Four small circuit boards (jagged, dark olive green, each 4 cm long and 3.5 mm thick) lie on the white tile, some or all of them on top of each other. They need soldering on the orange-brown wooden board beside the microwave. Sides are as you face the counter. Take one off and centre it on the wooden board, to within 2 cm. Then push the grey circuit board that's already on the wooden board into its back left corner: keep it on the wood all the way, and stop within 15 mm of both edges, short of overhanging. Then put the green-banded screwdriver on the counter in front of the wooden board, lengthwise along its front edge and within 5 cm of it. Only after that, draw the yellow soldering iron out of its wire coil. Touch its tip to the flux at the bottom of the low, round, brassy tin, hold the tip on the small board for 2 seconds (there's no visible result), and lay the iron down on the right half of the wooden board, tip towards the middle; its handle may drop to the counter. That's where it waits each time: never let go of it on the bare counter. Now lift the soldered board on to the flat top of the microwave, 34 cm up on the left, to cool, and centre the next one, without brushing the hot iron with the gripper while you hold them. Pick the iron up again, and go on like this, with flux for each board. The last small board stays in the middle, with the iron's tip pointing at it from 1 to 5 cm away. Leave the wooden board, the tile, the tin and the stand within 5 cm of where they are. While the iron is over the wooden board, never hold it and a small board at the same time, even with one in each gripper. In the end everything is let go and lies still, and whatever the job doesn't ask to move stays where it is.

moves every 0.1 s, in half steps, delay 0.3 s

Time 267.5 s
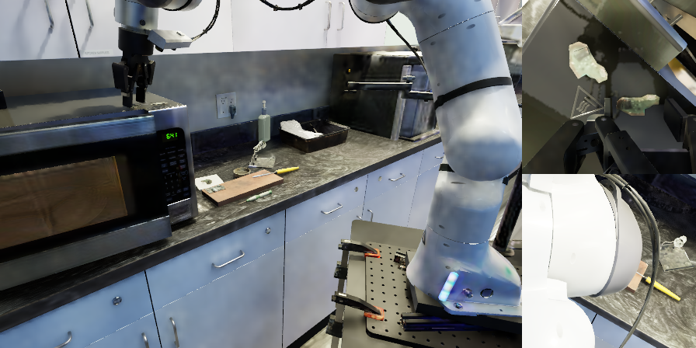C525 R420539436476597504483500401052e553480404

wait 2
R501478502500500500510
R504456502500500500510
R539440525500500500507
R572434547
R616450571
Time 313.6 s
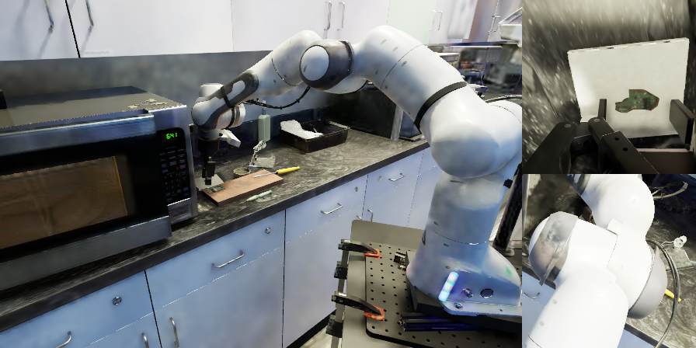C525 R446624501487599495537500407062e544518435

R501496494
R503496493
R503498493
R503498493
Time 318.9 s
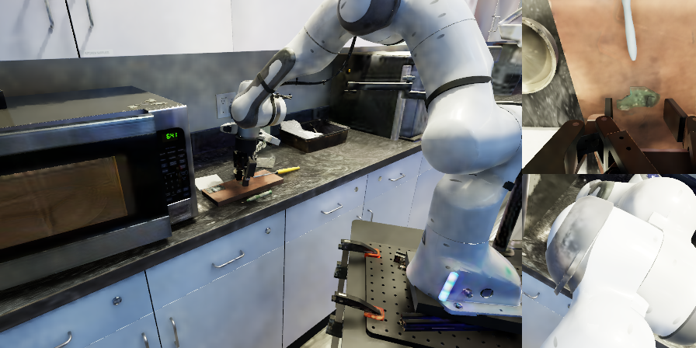C525 R480620492488599493549500413052e563490432

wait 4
R503480501
R503462501
R533446522496496505500
R564436542491492508500
R605450569485488514500
R632466585481486519500
R640486591479484523500
R635500590478482526500
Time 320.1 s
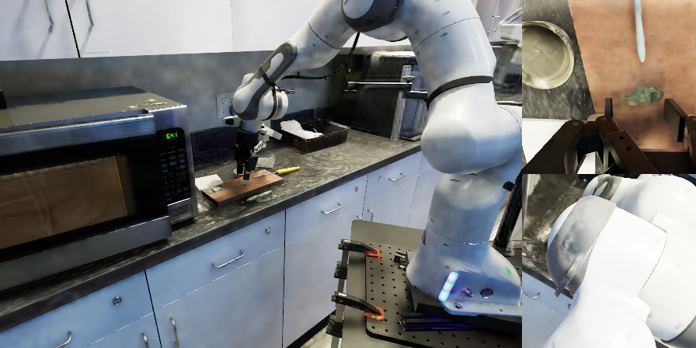C525 R483615496484598492551501414052e566489432

R611506579480482524500
R588510572480482524500
R563518559483486522500
R546520551484488520500
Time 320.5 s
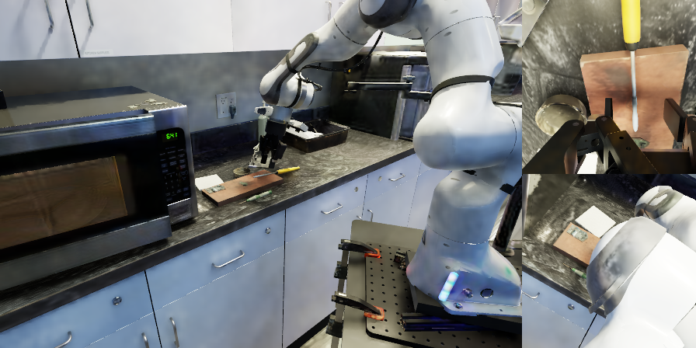C525 R505611511476596484556500417052e579488437

R530528540486490516500
R520532532488492515500
R507534519490494511500
R499534510492496510500
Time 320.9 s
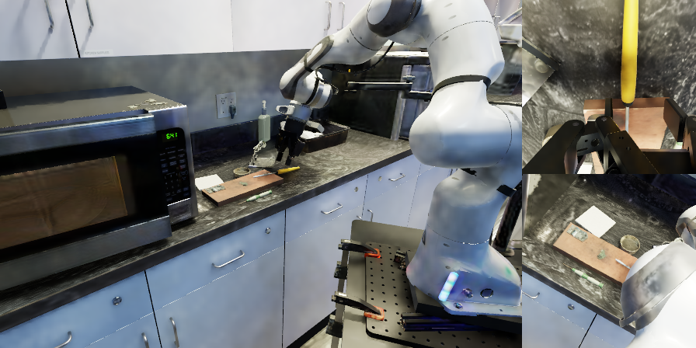C525 R519614521469592476561500421052e586493444

R495530503494498506500
R494524502494498506500
R494520502496500505500
R495516503
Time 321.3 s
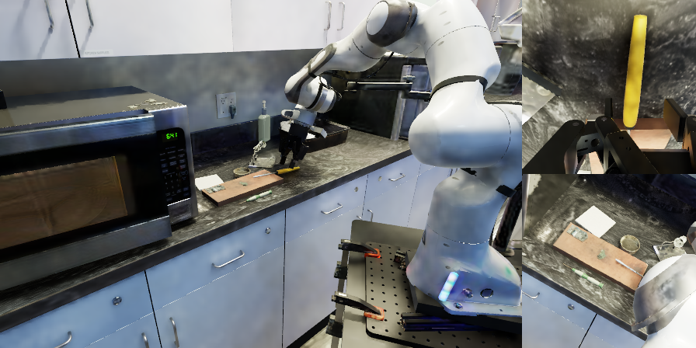C525 R521619524467590473563500423052e588498448

R495514503
R496514505
R494510506
R495508508
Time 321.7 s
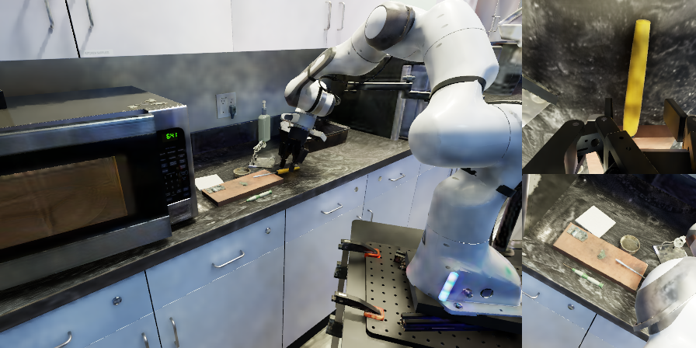C525 R521622523467590472564500423052e588501449

R495506508
R495504508
R496504505
R496504505
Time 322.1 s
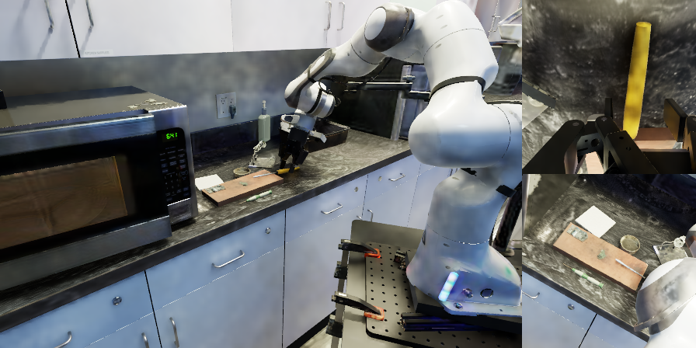C525 R521623523466590471564499423052e588501450

R496504505
R500504504
R502504503
R502502503
hold
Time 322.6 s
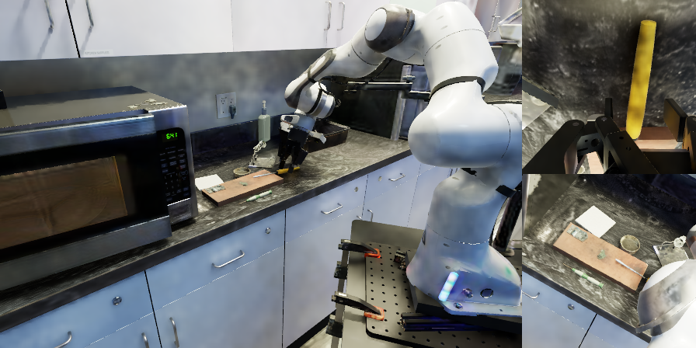C525 R520623524465589471563500423052e588502450

hold
hold
hold
hold
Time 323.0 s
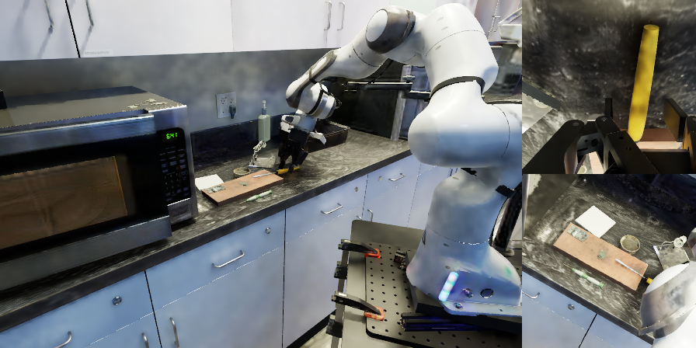C525 R520623524464589471563500422052e589503451

hold
R502500499499500498460
R502500499499500498460
R502500499499500498460
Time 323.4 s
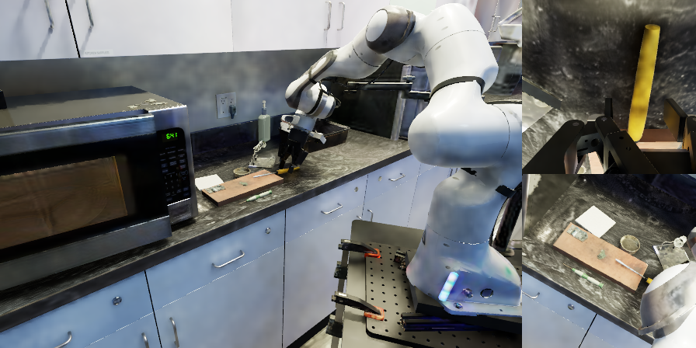C525 R520623524465589471564501423052e589503451

R502500499499500498463
R501500497499500498472
R501500497499500498482
R501500497499502498485
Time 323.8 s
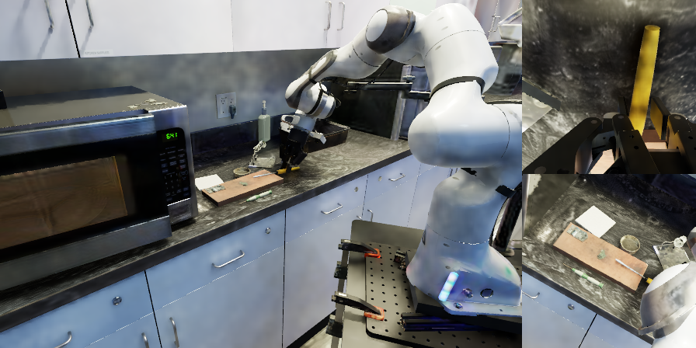C525 R520623524465589471564500423024e589503451

R501500497499502498485
R502480499501504497485
R502458499501504494490
R501430502507516481490
R503406501513526468490
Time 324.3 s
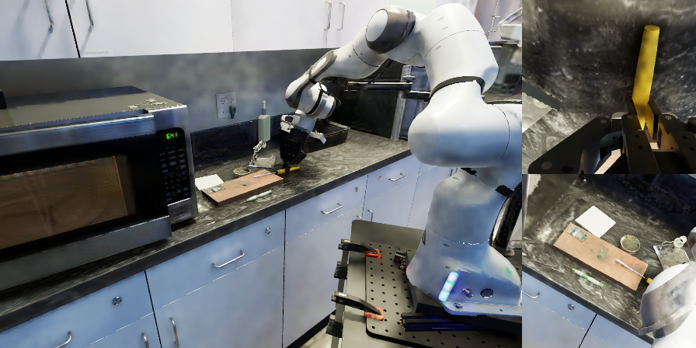C525 R520623524465589471564500423016e589503451

R501394497517538456490
R497390488521544447490
R493398481524546445490
R489408476524548445490
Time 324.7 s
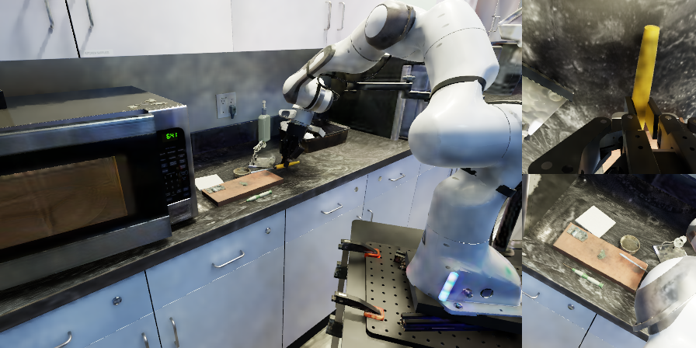C525 R519617527470592476557497418016e586499448

R486422474522548448490
R486434474520546449490
R487452480517542456490
R485462488514536463490
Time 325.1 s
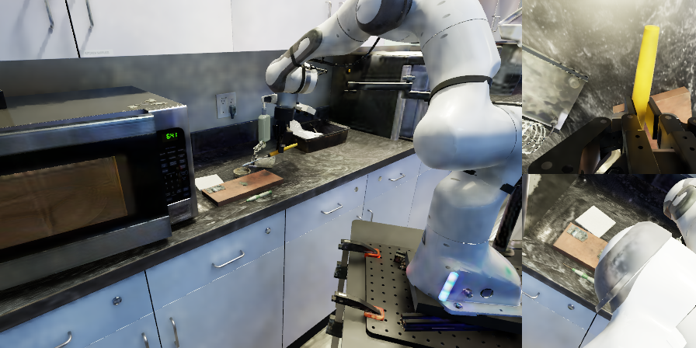C525 R514602527493599492537495407016e577490438

R487480494511530469490
R488496500508526476490
R494518506505518482490
R498536508502512489490
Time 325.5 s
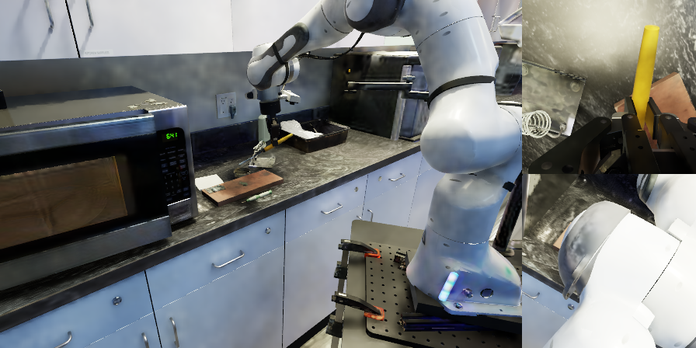C525 R510595523514599500517498402016e568488432

R505540508500506493490
R507538507500504496490
R507530507
R502524506
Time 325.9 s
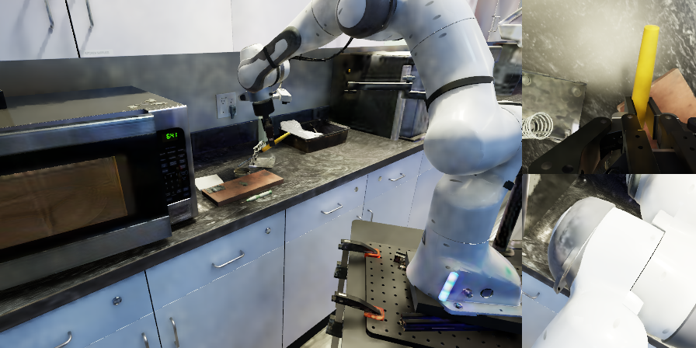C525 R508596522522598502509500400016e564490432

R500518507
R498516508
R502514506
R503514505
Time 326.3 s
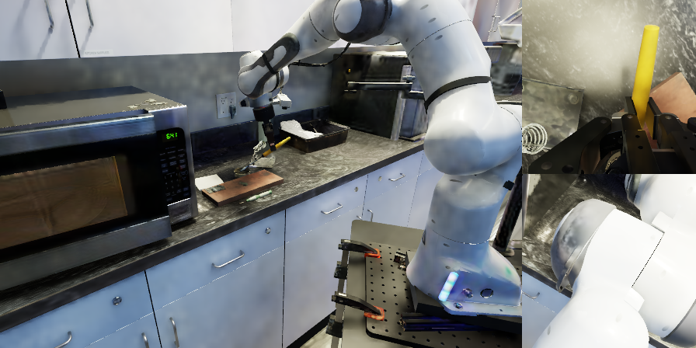C525 R509600522524597501508499400016e563492433

R505514504
R508514502
R507514500
R507512500
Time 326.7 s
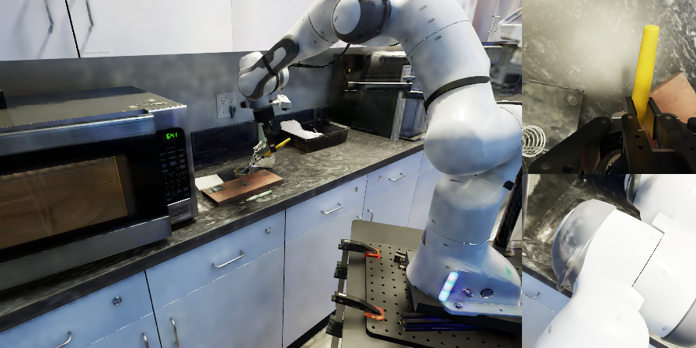C525 R509601523524597501508499400016e563493433

R506510498
R506510498
R506508498
R506508498
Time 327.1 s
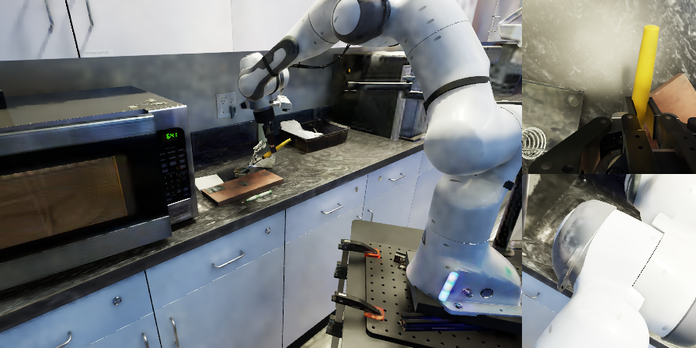C525 R509601523524597501508499400016e563493434

R505506497
R504504495
R504500495
R501498494
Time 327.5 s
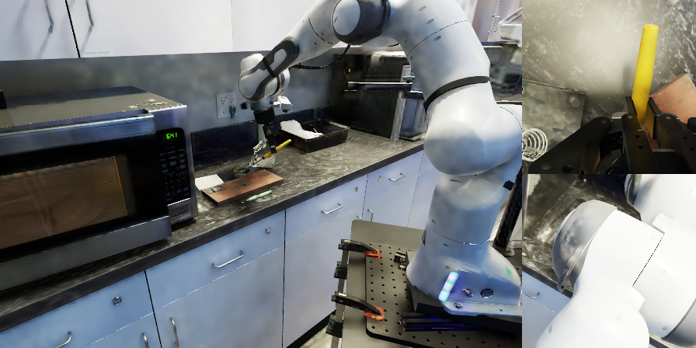C525 R510602523523597502508500400016e563493434

R501496494
R501496494
R501496494
R501496497
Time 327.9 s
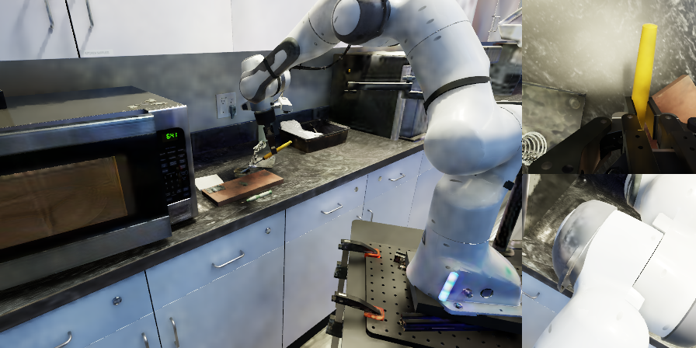C525 R510603523523597502508500400016e563493434

R500496500
R501496502
R501496502
R501496502
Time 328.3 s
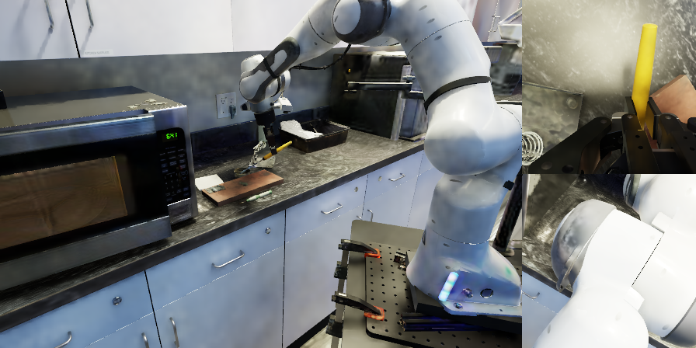C525 R510603522523597502508500400015e563493433

R501496502
hold
hold
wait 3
R500482500
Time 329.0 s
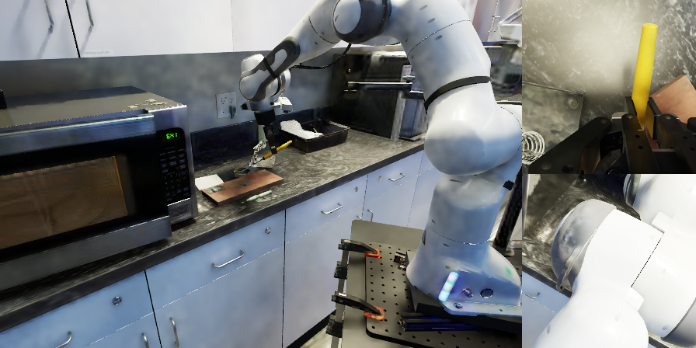C525 R510603523523597502508500400015e563492433

R502464499
R506450484498486501490
R514440465495472503490
R518456446494458506490
R519474433494452506490
R514494437496454509490
R513508442496458509490
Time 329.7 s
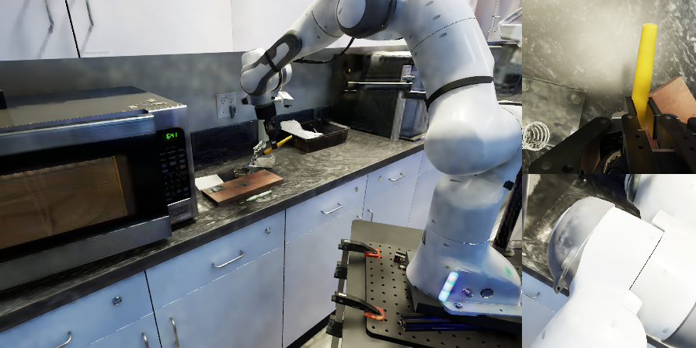C525 R511597522522597504514501401015e565489431

R511514453498464508490
R507516462497468507490
R503518472499474506490
R499518479499478506490
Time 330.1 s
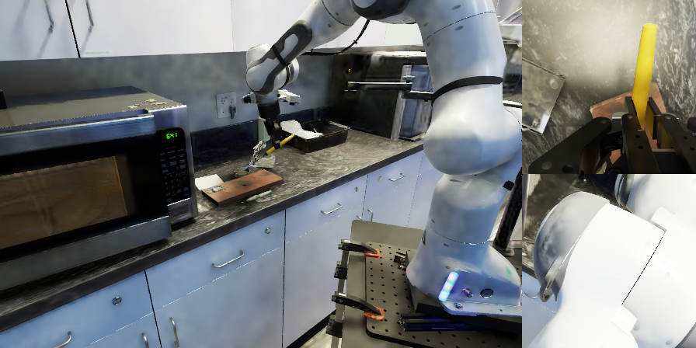C525 R512595514519598506533499406015e569481425

R495520489499484506490
R495520496499488506490
R494518502500492504490
R493516504500494504490
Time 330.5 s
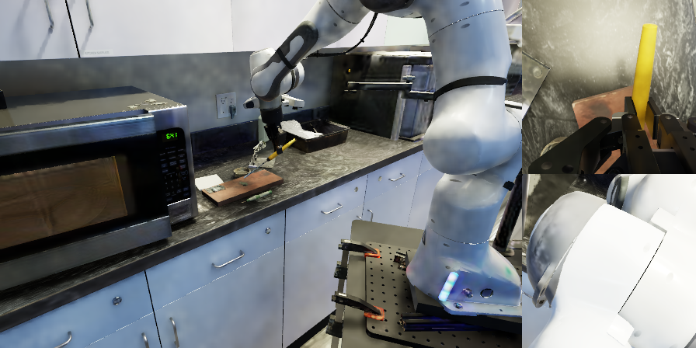C525 R514598509517598507543499410015e571479422

R493514507500494504490
R491512508500496504490
R492512510
R492512510
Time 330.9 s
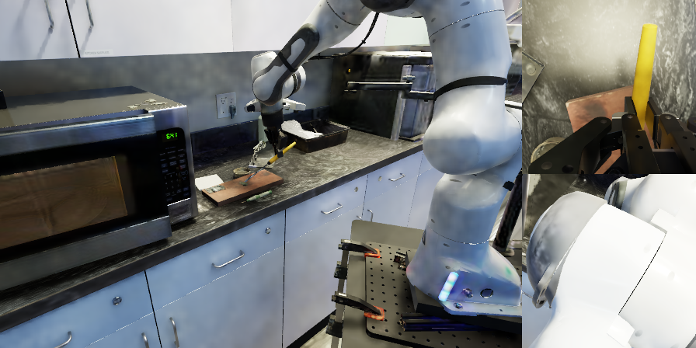C525 R514601508517598507545499411015e571479422

R492512510
R493512511
R491510513
R491510513
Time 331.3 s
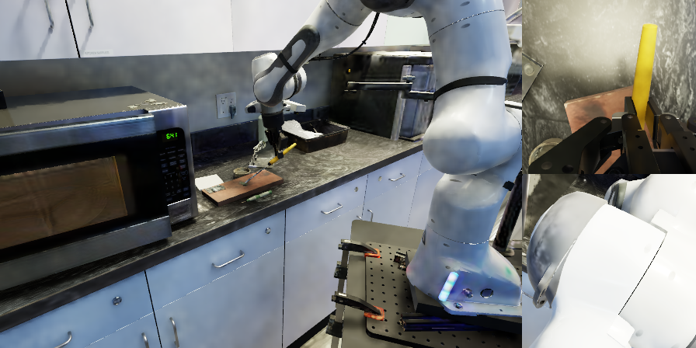C525 R514601507516598507545499411015e571479422

R491510513
R491512513
R491512513
R490512514
R491512513
R491514513
R491514513
R491514513
R491516513
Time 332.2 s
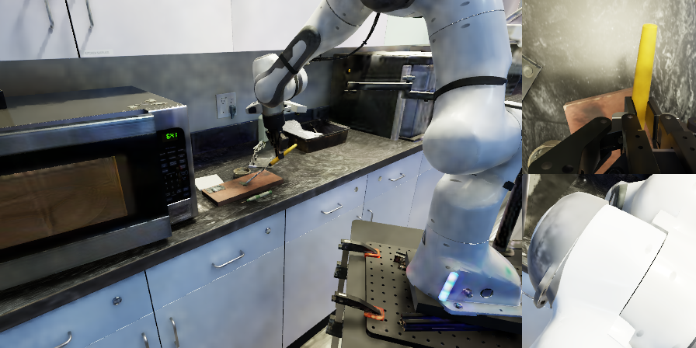C525 R515602508516598508545499411015e571479423

R491516513
R493516511
R494516509
R494514506
R493510504
R493506504
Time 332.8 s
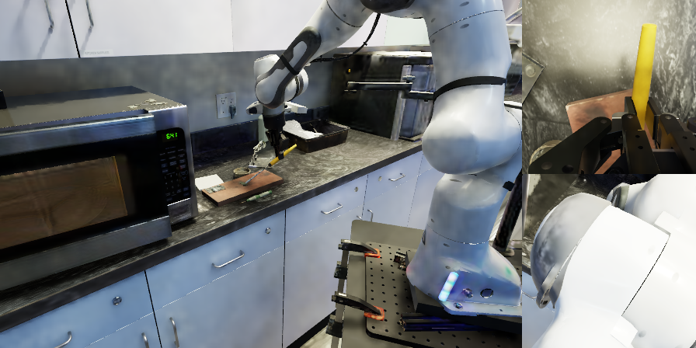C525 R515603509515599508546500411015e572479423

R493504504
R495502503
R495500503
R497500502
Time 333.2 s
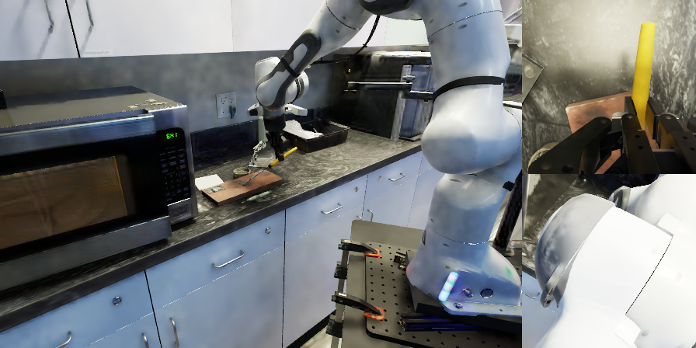C525 R515605509515599508546500411016e572480424

R497498502
R497498502
R497498502
hold
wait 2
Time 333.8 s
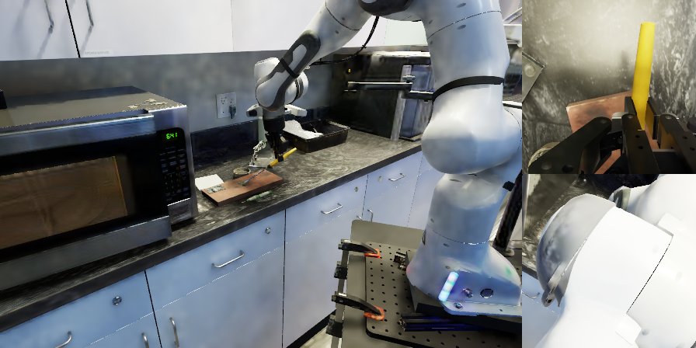C525 R514605509514599508547500411016e571480425

hold
R502498499
R503498498
R503498498
R503496498
R503496498
R507484503497498502490
R509470506494498506490
R518486524486490519490
R524504537476486534490
R526530545469482545490
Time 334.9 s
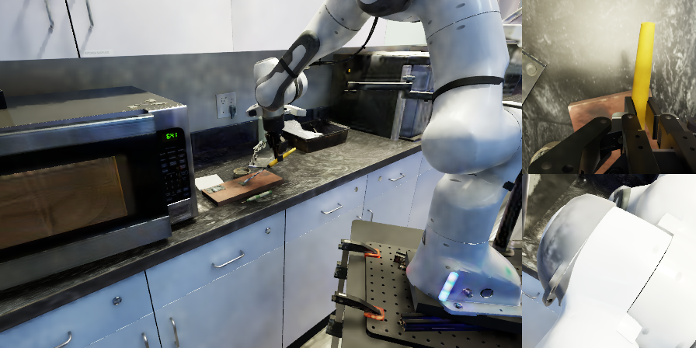C525 R514605510514599508547500412015e572481425

R521550553468480551490
R509560551472482549490
R493562545476484544490
R482554535481488538490
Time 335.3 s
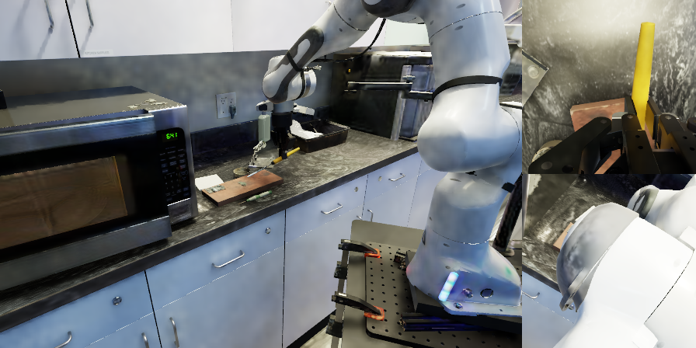C525 R519605514502600497553497415015e576482429

R474544526483488532490
R474532519485490528490
R476524515487492525490
R480518513491496520490
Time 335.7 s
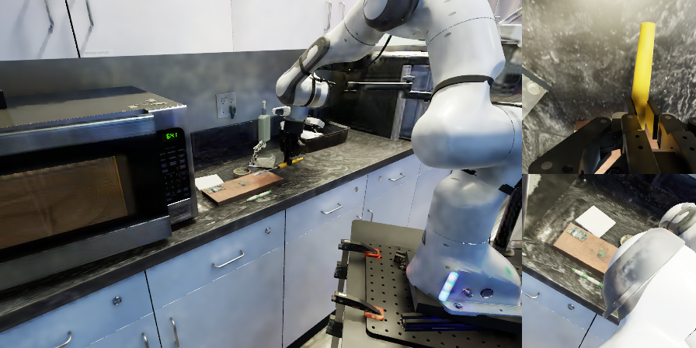C525 R522615520484598485560498420015e582489440

R482516509494498516490
R484514505494498513490
R484510501495500510490
R486508500495500508490
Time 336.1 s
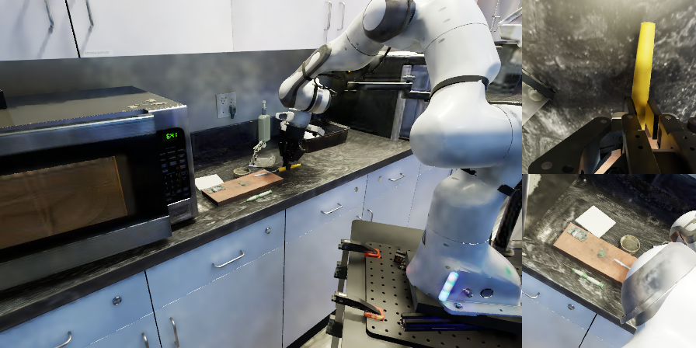C525 R521620523477595479563499422015e584496445

R486504500497500507490
R488500500497500507490
R488500500497500507490
R490500499497502507490
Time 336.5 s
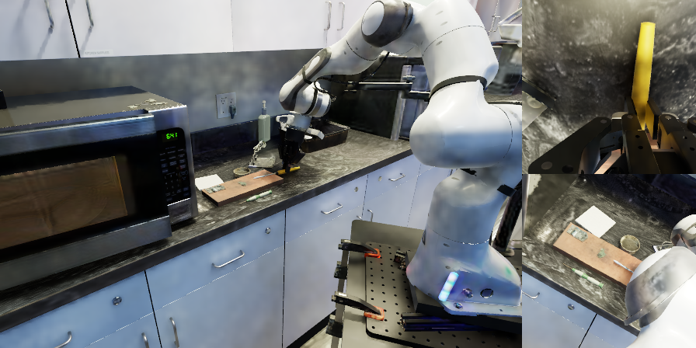C525 R521623523475594478564499423015e585498447

R490500499497502507490
R490498499499502506490
R490498499499502506490
R492498498499500506490
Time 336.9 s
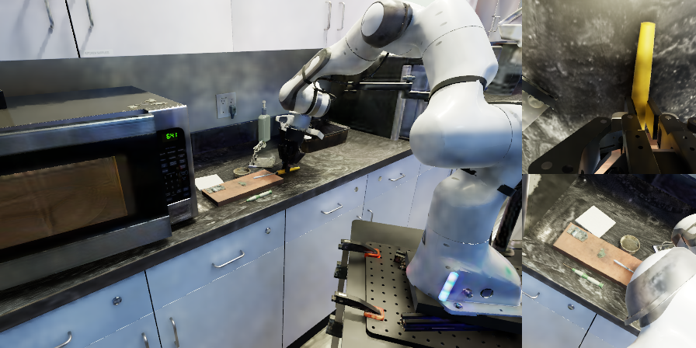C525 R521623523475594478564499423015e585498447

R493498500
R496498500
hold
R498498501501500502515
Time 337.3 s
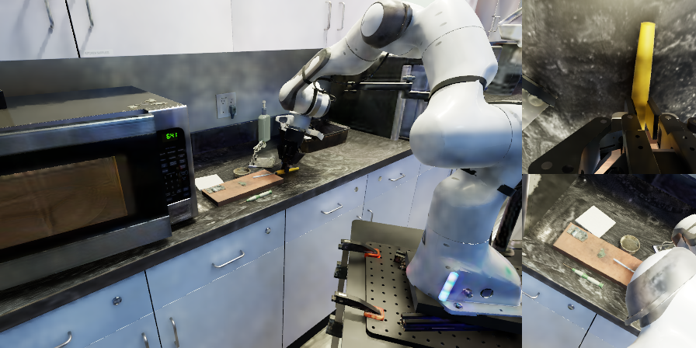C525 R520623523474594477563499423015e585499447

R500498500501500502515
R500498500500500500515
R500500500500500500506
hold
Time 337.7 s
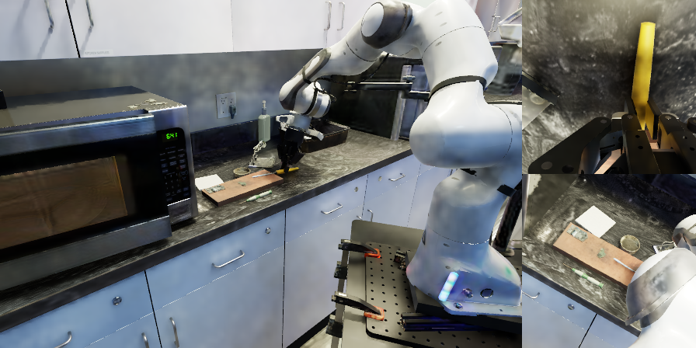C525 R519623523473593477564500423020e585499448

hold
R503480501502500499530
R502458499502502499530
R490418485505510497527
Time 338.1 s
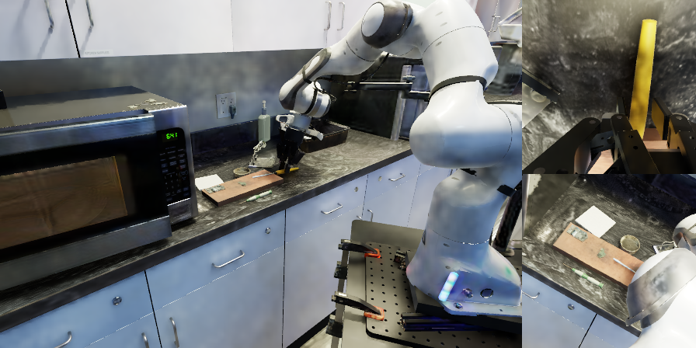C525 R519623523472593477564500423031e585499448

R479380466506520494518
R461356435511538488508
R449344404514550481500
R447358389519556478500
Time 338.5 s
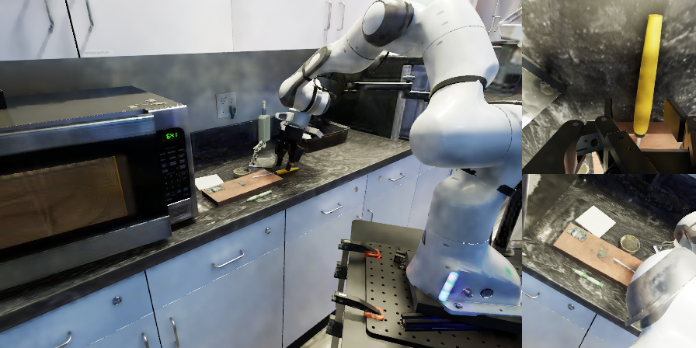C525 R517618524471593479563502422057e585496446

R451376384519556478500
R475406400519550481500
R498432426517542482500
R517456452514532484500
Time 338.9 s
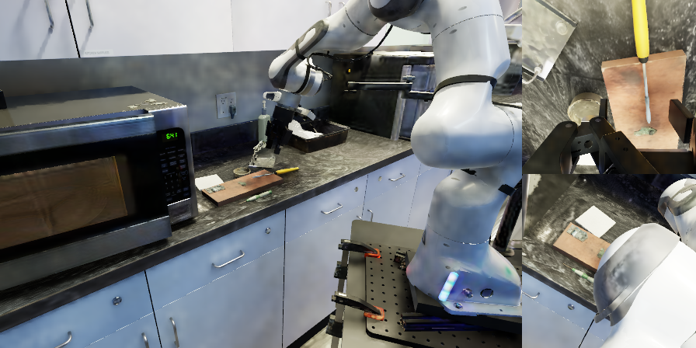C525 R505598516471595489546504411060e582483433

R523470469513526487500
R525484484510518489500
R525492491509514492500
R525496494507510493500
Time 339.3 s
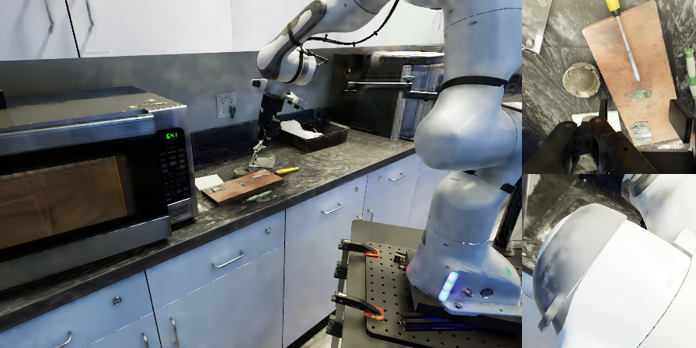C525 R498587505476597498530506405060e580474420

R524496497507508493500
R521496496507508493500
R519494497507506493500
R516494495506506494500
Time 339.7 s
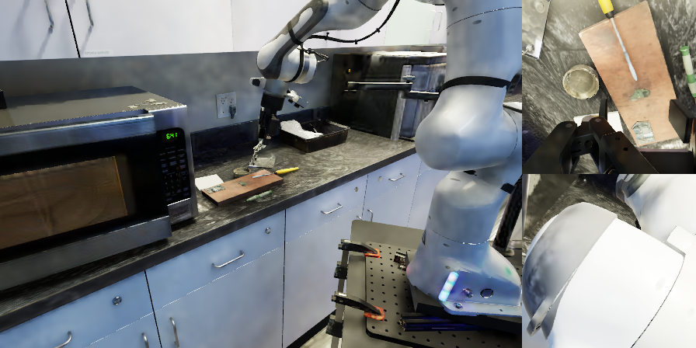C525 R499586503477597500527506404060e580473418

R510494494
R507496496
R504498500
hold
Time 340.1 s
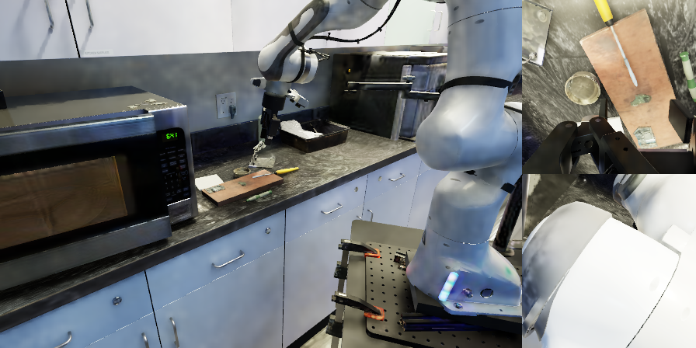C525 R501586503479598503524508403060e580472416

R499504503
R497504502
R497504502
R497504502
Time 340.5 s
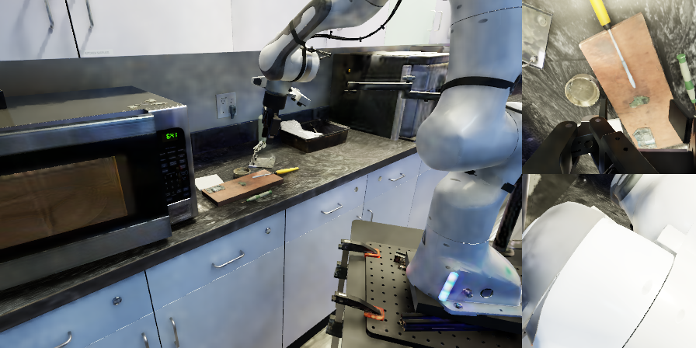C525 R502585503480598504523509403060e581471415

R497504502
R497504502
R497504502
R497504502
R497504502
R495502503
R495502503
R495500503
R497498502
R497498502
R497496502
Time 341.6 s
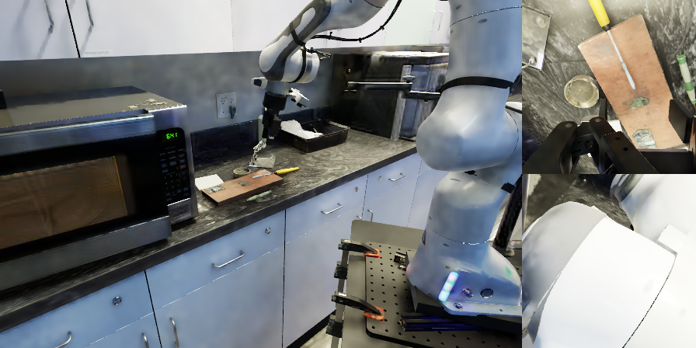C525 R502586503480598504523508403060e581471415

R497498502
hold
hold
